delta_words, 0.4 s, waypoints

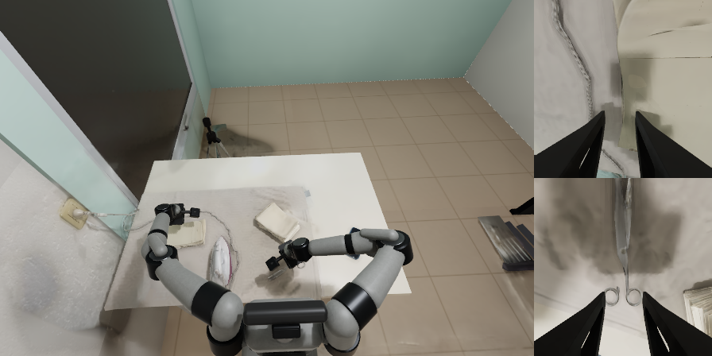R 69 1064 377, 0 100 -2, -49 1 87, 38. L -457 1074 586, -9 99 14, 7 14 -99, 31. Camera 1129, -2 79 62, 100 3 0

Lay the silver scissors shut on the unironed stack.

R right 0 open 1 L left 2 up 2 near 1 tipaway 0 open 1
